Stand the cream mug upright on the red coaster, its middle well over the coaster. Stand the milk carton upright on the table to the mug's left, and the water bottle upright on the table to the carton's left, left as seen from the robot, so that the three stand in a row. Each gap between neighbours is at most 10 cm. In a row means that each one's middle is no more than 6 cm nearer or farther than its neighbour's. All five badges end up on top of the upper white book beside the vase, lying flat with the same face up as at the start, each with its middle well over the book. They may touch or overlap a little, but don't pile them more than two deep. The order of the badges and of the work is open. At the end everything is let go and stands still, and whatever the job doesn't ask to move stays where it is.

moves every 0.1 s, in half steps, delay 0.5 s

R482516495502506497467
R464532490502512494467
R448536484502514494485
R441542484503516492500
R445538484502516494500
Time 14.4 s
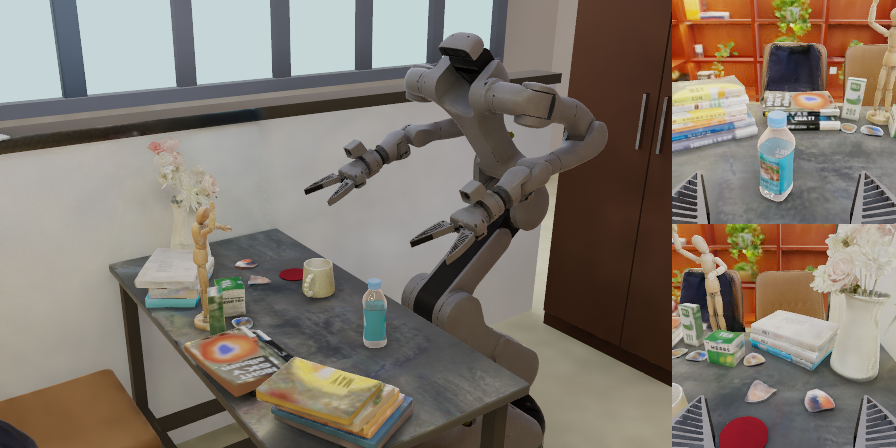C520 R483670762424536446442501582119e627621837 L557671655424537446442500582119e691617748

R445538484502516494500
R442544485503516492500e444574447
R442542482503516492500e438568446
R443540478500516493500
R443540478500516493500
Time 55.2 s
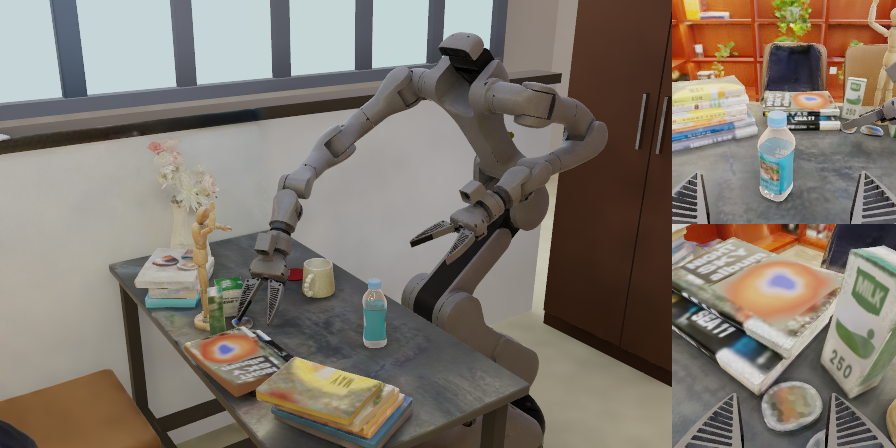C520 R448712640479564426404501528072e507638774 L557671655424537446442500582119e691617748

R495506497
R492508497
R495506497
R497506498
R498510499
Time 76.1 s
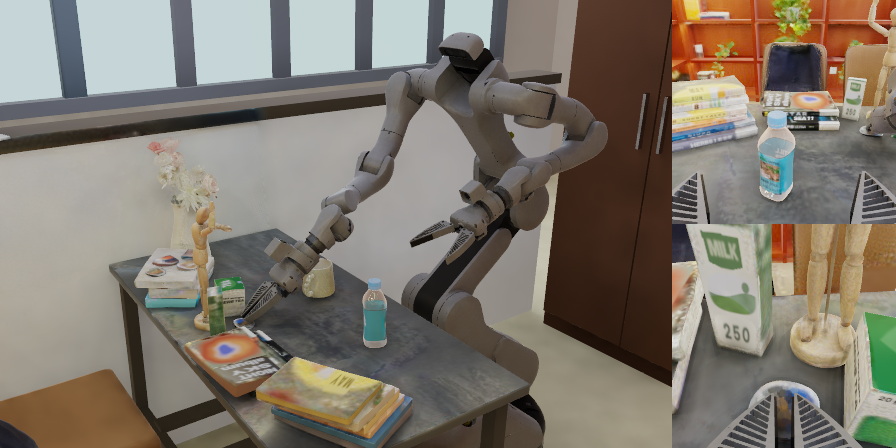C520 R441717652433564462451501587012e539646757 L557671655424537446442500582119e691617748

R509504501
R503494502
R503486502
R508480506503500495540
R515480510506502492540
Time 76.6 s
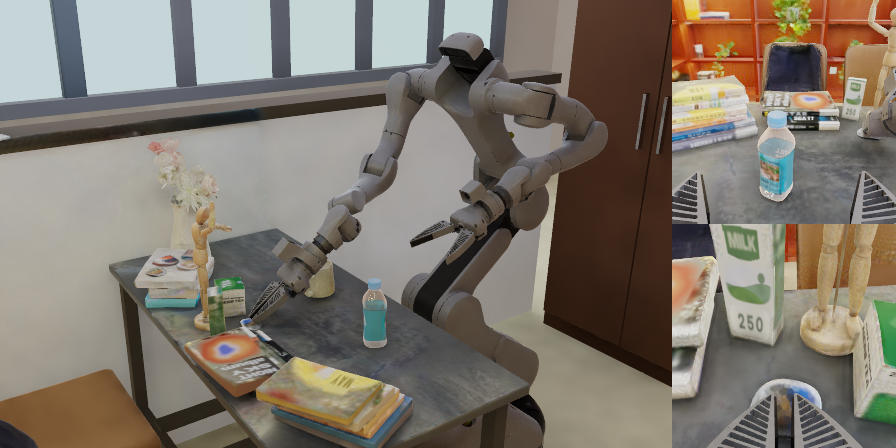C520 R447717651433564461451502587012e542647758 L557671655424537446442500582119e691617748

R514484507506500492540
R513488502503500495532
R508488503502500497521
R509490501502500494507
R508492503503500495500
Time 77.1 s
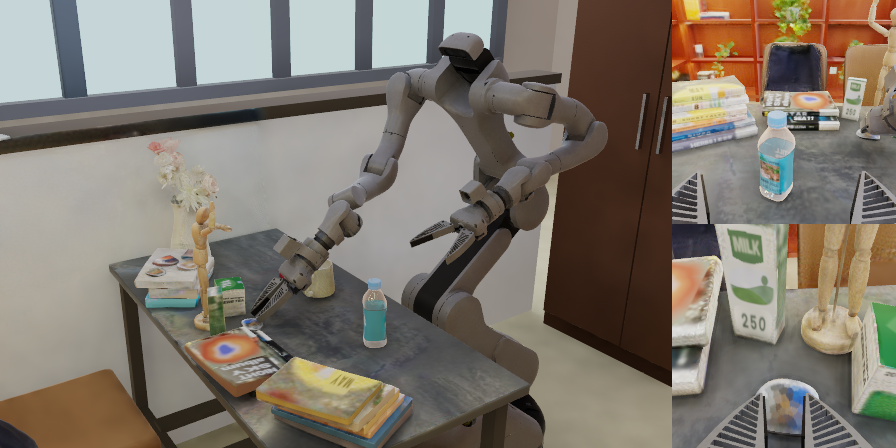C520 R448714653435566463451501587039e542647758 L557671655424537446442500582119e691617748

R504490501
R501490498
R498494499
hold
hold
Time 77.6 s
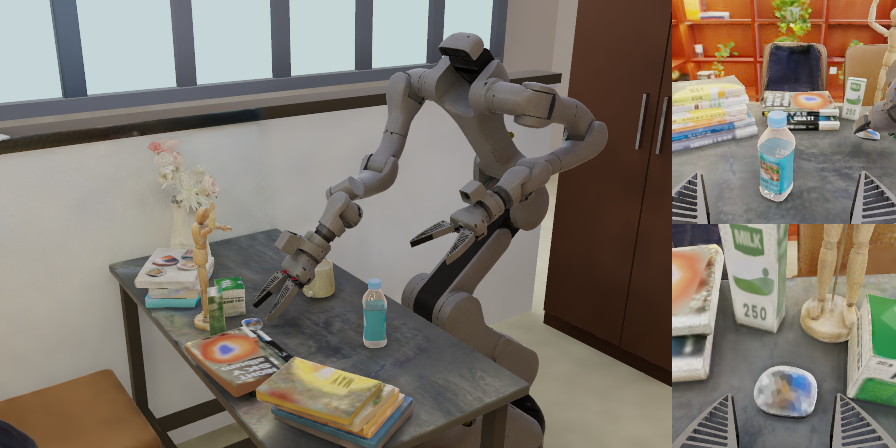C520 R452713654439571465451501587080e542646757 L557671655424537446442500582119e691617748

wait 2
R485504494499504497500
R473508489499508497500
R477502487499506502500
R482500488499504502500
R480502491
R480500491499504502500
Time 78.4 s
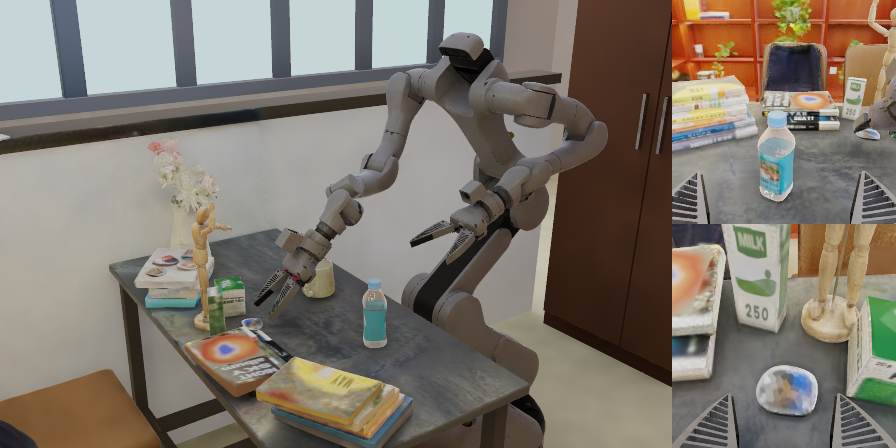C520 R452713654439572466451500587080e542645756 L557671655424537446442500582119e691617748

R480500494
R487500494
R489502498
R494506498
R494504498
